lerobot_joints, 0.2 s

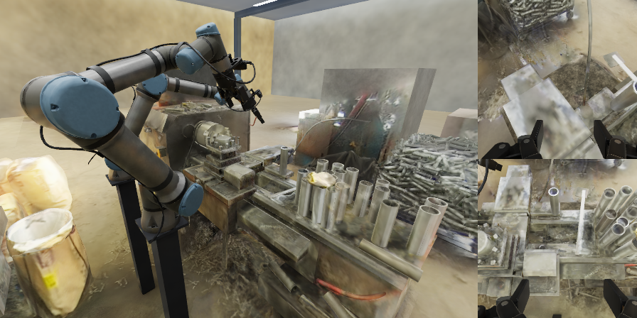R joints -73 -54 -110 -79 84 15, 370 -334 1352, 49 2 -87, 1 -100 -1, 88. L joints -103 -121 -71 -44 79 19, 772 -85 1203, 50 -32 -81, -57 -82 -3, 64. Camera -240 -1058 1496, 60 71 -37, 76 -64 0
{"right_j1.pos": -72.5, "right_j2.pos": -53.7, "right_j3.pos": -110.2, "right_j4.pos": -78.6, "right_j5.pos": 83.8, "right_j6.pos": 15.1, "right_grip.pos": 100, "left_j1.pos": -102.9, "left_j2.pos": -121.3, "left_j3.pos": -70.9, "left_j4.pos": -44.3, "left_j5.pos": 79.5, "left_j6.pos": 19.0, "left_grip.pos": 73}

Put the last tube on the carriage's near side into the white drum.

{"right_j1.pos": -72.5, "right_j2.pos": -53.7, "right_j3.pos": -110.2, "right_j4.pos": -78.6, "right_j5.pos": 83.8, "right_j6.pos": 15.1, "right_grip.pos": 100, "left_j1.pos": -111.2, "left_j2.pos": -128.9, "left_j3.pos": -67.2, "left_j4.pos": -37.9, "left_j5.pos": 82.2, "left_j6.pos": 12.8, "left_grip.pos": 73}
